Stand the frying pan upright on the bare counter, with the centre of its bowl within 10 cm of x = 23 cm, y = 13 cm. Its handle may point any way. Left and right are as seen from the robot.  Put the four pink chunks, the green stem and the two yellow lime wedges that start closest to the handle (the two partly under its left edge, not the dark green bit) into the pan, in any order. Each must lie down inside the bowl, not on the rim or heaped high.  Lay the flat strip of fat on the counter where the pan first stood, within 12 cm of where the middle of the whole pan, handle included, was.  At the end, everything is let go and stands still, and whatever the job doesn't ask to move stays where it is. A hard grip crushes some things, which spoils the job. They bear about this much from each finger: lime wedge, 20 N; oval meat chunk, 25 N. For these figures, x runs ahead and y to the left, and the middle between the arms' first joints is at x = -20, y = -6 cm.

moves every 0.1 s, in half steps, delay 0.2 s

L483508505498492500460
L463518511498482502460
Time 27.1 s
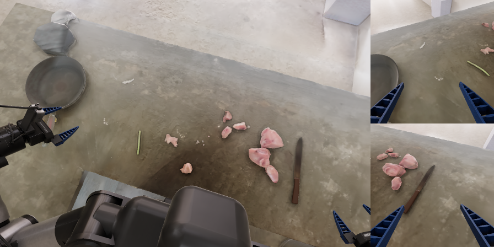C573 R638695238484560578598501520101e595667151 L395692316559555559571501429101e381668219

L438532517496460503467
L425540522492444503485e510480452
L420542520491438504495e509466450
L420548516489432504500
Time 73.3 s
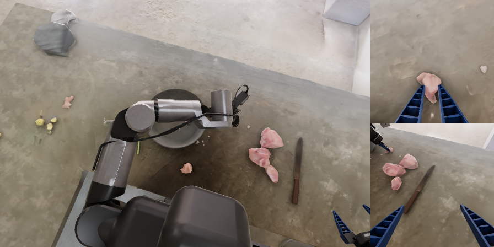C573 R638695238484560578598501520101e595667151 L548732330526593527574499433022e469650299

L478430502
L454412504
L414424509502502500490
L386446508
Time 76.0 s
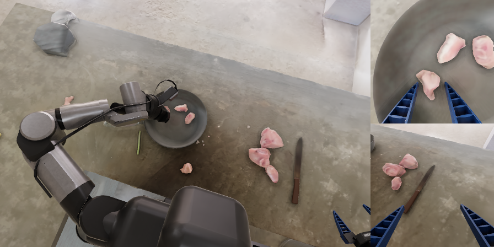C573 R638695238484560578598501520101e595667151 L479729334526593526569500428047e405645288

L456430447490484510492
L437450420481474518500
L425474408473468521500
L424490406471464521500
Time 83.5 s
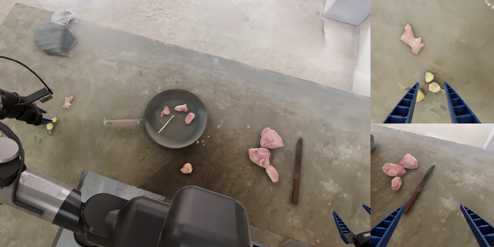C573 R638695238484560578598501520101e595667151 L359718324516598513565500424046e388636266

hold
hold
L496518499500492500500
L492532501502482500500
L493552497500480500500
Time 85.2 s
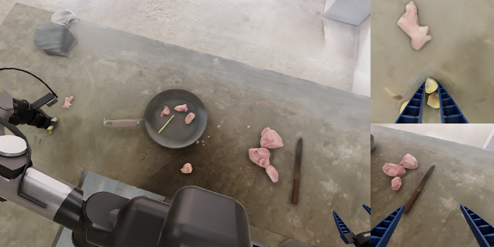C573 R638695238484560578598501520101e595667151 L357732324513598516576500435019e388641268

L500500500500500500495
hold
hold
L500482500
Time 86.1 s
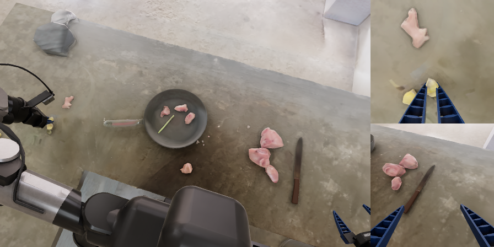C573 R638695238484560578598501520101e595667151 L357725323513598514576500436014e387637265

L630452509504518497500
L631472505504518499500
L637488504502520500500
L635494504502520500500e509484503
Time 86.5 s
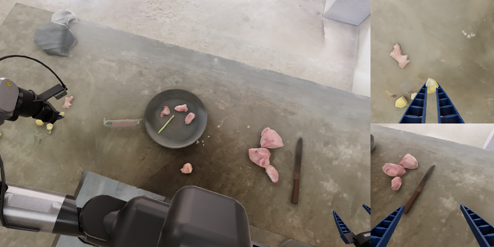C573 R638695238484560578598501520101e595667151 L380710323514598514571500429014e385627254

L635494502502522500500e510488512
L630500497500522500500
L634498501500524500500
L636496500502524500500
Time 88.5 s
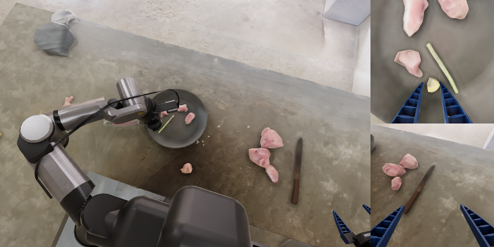C573 R638695238484560578598501520101e595667151 L472730323519598507534500406029e405649288

L500480502
L500462500
L480428504502496498518
L462406501502492498518
L421416502504478497510
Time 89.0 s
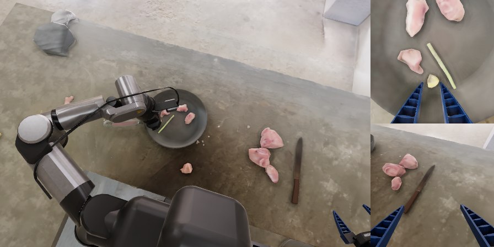C573 R638695238484560578598501520101e595667151 L471725323519598506534499406033e403646287

L390436497505468495500
L365466494504458497500
L362486492504452497500
L358498489504448497500
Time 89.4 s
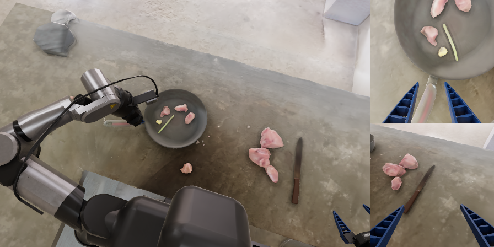C573 R638695238484560578598501520101e595667151 L457711323521597511547500412047e394636275

L357502487504444497500
L357502487504442497500
L358502489504440497500
L356502489506440497500e519450448
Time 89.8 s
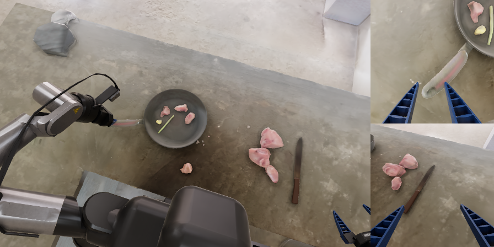C573 R638695238484560578598501520101e595667151 L424709321517596523580500440047e387621251

L358500489506442497500e522456462
L353502485504444501500
L358502489504446501500
L360504488504450499500
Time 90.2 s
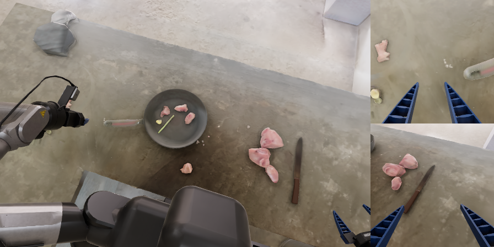C573 R638695238484560578598501520101e595667151 L399709320509594532596499474047e390613241

L360506490504454501500
L375522492504464501500
L389534493504472499500
L434540493502484500500
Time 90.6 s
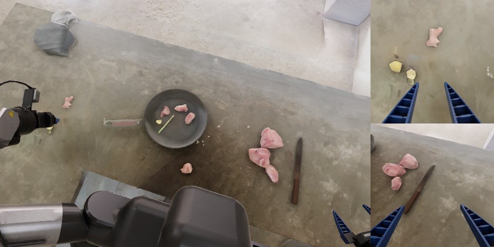C573 R638695238484560578598501520101e595667151 L366710318495593536599500513047e389614240

L473540499
L496524501
L498506500
hold
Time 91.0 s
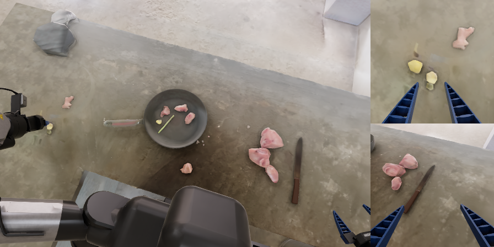C573 R638695238484560578598501520101e595667151 L354718317491593537597500523047e387619243

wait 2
L503514504
L503532504
L504552499
L504562499
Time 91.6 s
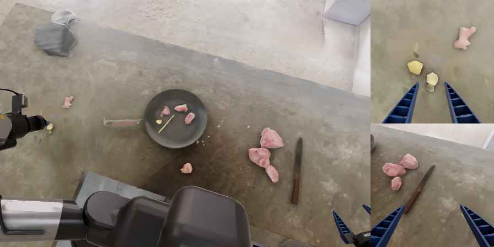C573 R638695238484560578598501520101e595667151 L353719317491592537597500523047e386619244

L502550498498500498495
L500532500500500498495
L498512502500500500490
L502504500500500500490
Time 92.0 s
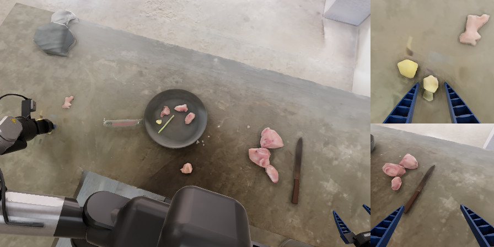C573 R638695238484560578598501520101e595667151 L354731317492593537597500522044e385624248

L502500500500500500490
L502500498500500500490
L500500498500500500490
L500500500500500500490
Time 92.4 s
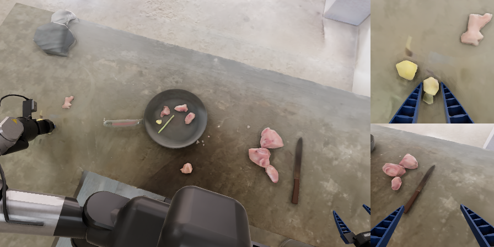C573 R638695238484560578598501520101e595667151 L354732317492593537597500523031e385625249

L500500500500500500490
L500500500500500500490
L500500500500500500491
L500500500500500500495
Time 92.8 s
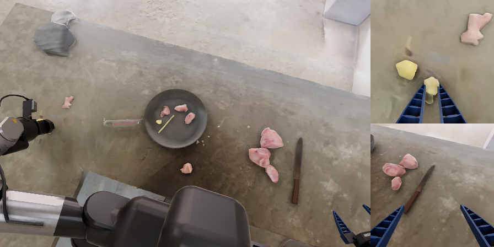C573 R638695238484560578598501520101e595667151 L354732317492593537597500522019e385625249

L500482500500500500495
L500464500500500500495
L514432501500504500505
L531410501500506500500
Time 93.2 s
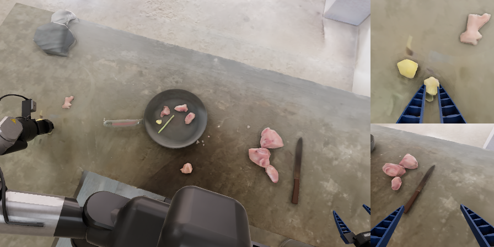C573 R638695238484560578598501520101e595667151 L354730317492593536597500523018e385623247

L566414505502520502500
L600430501502534502500
L624456498502544500500
L628474498502550500500e519470482
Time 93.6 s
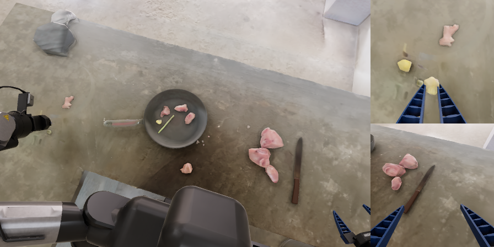C573 R638695238484560578598501520101e595667151 L364714316495593537599500512018e388616240

L633488497500554498500e515478495
L631496495498556500500
L633500495500560500500
L636498498502564500500
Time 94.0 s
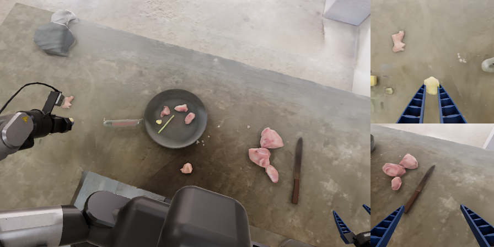C573 R638695238484560578598501520101e595667151 L391709316509593536597500475018e391611236

L638498498502566498500
L638496498500566498500
L635496496500564500500
L635496496502564500500e495530566
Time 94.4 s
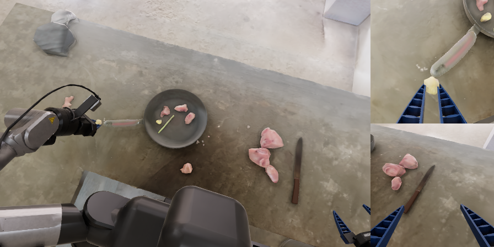C573 R638695238484560578598501520101e595667151 L419709314525593528575500433018e390613240

L635498496502562498500e496542578
L635500494500560498500
L635504494502556498500
L638506498504552497500
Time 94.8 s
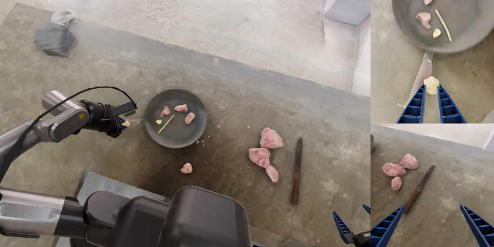C573 R638695238484560578598501520101e595667151 L446709313534593513537500407018e389622255

L630528497502546498500
L624546498502540498500
L584568495500524498500e551592568
L552582495498512498500e533576537
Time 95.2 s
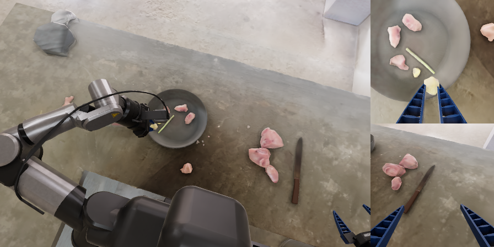C573 R638695238484560578598501520101e595667151 L473714312537593501502501400018e393642276

L519568495
L505546495
L500524500500500500517
L500510498500500500517
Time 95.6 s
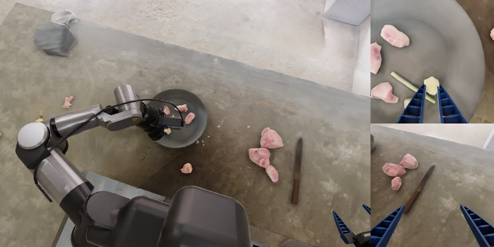C573 R638695238484560578598501520101e595667151 L482727312537593497493500400018e400655285

L500502500500500500511
hold
hold
hold
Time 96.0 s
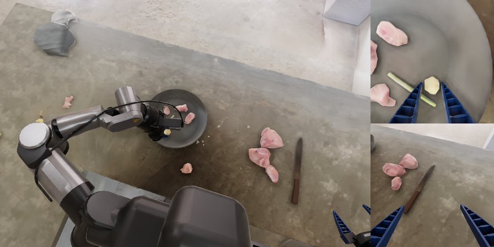C573 R638695238484560578598501520101e595667151 L482730312537593498493500400034e400657285

R485506509498498500468 L500482500
R471512519498496498468 L500464500
R444526536493488497482 L492428512502496498500
R420536551489482498500e505466495 L479404518502492498500
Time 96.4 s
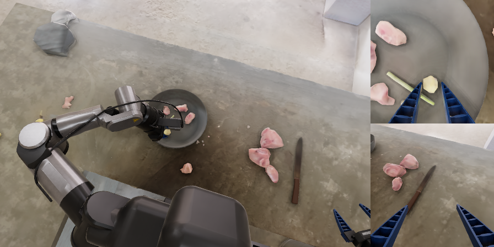C573 R636695240483561578598501521079e595666151 L482728311537593497493499400034e400655284

R401540562483474495500e521452506 L449404542505470495540
R391550560477468494500 L421416557505448491540
R390548566480466491500 L405446560502436489540
R390546568482466491500 L403468562504434489534
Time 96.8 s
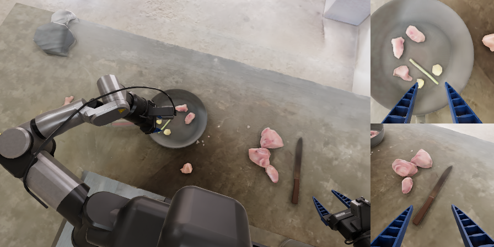C573 R619703251475568569594501534069e598662152 L474710317540591504509500400058e395644278

R397544563486470492500 L399486559505434491522
R407542557488474492500 L399492559505432493508
R436536538493484495500 L398496555505440495500
R459528521497492496500 L402496552505450495500
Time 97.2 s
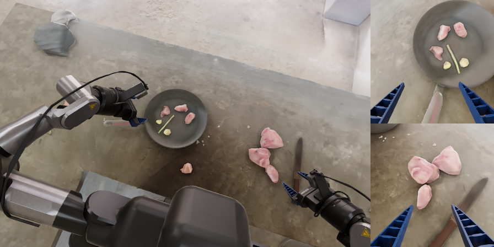C573 R598712265466577554585500553069e608654162 L455703330541587527556500417100e388629262

R481516509 L426498540504466497500
R492504501 L452498527502482500500e507482495
L478498512500492498500e508486499
L492500503
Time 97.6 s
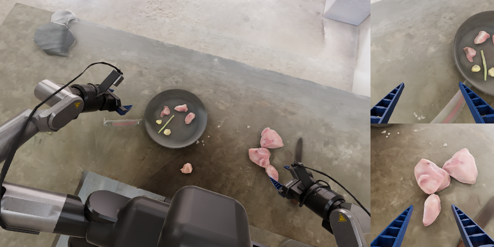C573 R591717269465579551582500557069e612650169 L438703340533585542578500438100e389621256

hold
L500496502
hold
hold
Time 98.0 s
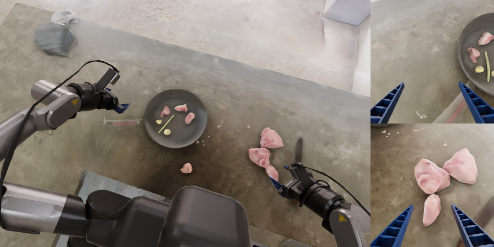C573 R591717269465579551582500557069e612649170 L436703340532585542580499440100e390620256

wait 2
R498516502493500495493
R495534505486500490493
R492554503484498491500
R494566499484498491500
R499552496489498494491
R501534496496498499491
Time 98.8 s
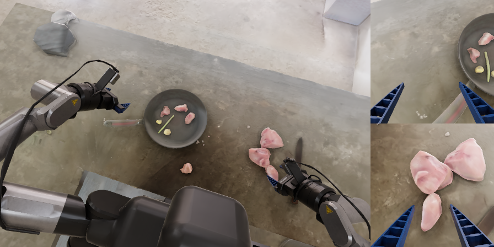C573 R590723270469584545582500557063e615644176 L436702341532585542580500440100e390619256

R502516500498500500482
R502506498498500500482
R502500502500502500482
R502500500500502500482
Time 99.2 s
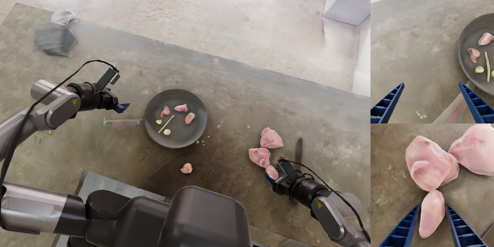C573 R590731270471587540581500558044e616639184 L436702341532585542580500440100e390619256

R500500500500500500482
R500502498500500500491
R500502500500500500491
R500500500500500500491
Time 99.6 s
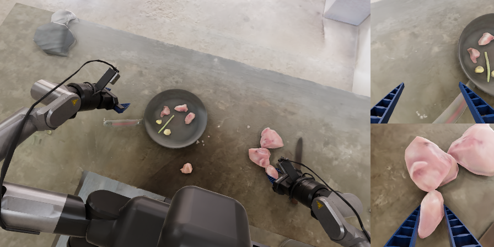C573 R590731270471587541582500558038e616639184 L436702341532585542580500440100e390619256

hold
hold
R500482500
R500464500
R490430514509500505490
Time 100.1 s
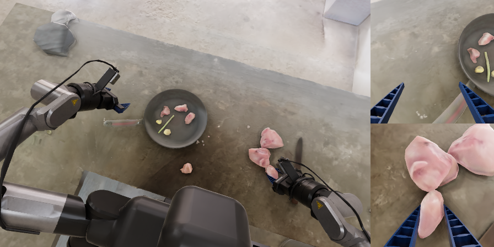C573 R590731270471587541582500558038e616639184 L436702341532585542580500440100e390619256

R480402524514498508490
R461406545534494522490
R446422562553492535490
R432450573550492540490
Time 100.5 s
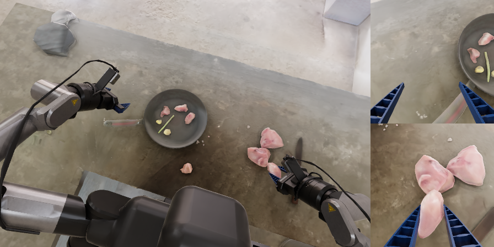C573 R586716273465582546580501560038e615645177 L436702341532585542580500440100e390619256

R418464586545488539490
R406480590529484527490
R401490595517480517490
R397490583504478499490
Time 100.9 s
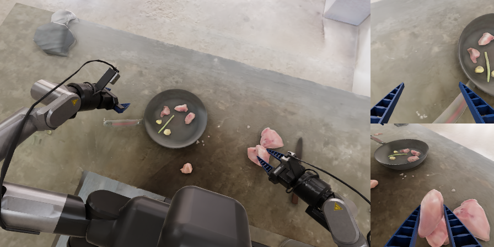C573 R571706288443550565575501566038e615658178 L436702341532585542580500440100e390619256

R432488553499486494490
R426484550498482486490
R400498554484480478490
R420484539493484483490
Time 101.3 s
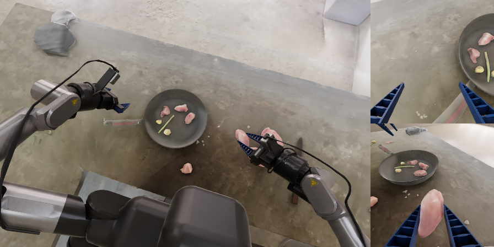C573 R554707302435549558567502574038e618662199 L436702341532585542580500440100e390619256

R416480539492482479490
R390498532478480467490
R357482531482476465490
R358488521486476466490
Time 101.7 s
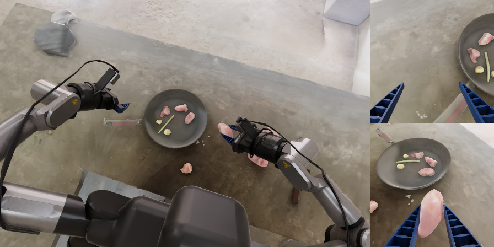C573 R537708309439567542559503581038e613663224 L436702341532585542580500440100e390619256

R358498513488478470490
R367526507492482479490
R379552505495484485490
R423580501496490491490
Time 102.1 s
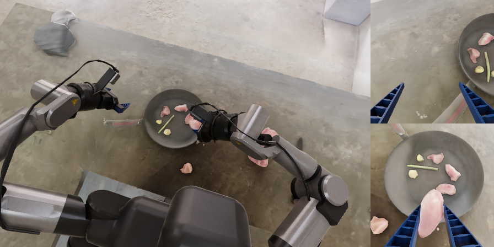C573 R509709313451584525547501588038e593662254 L436702341532585542580500440100e390619256

R455592500500494498490
R486578499
R493552495
R498524500500500500514
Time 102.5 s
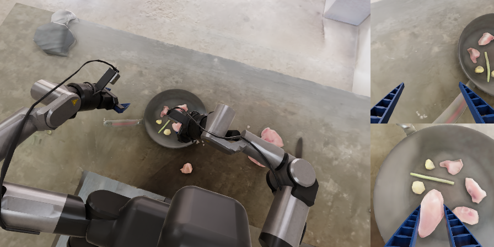C573 R494724314454586521541499591038e579668262 L436702341532585542580500440100e390619256

R498510498498500500512
R498502500500500500507
hold
hold
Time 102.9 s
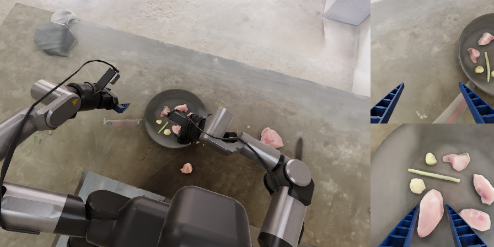C573 R494729313454587521541500591048e578671261 L436702341532585542580500440100e390619256

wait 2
R500480498
R500460500
R521420502500502500500
R543394502502506500500
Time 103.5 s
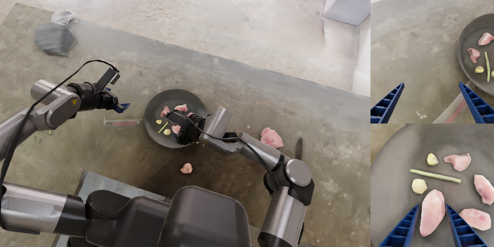C573 R494727313454587520541500591048e579670261 L436702341532585542580500440100e390619256

R582398504504516501540
R613416498505524503540e591446451
R630448497503526504538e598454434
R630468497504524501519
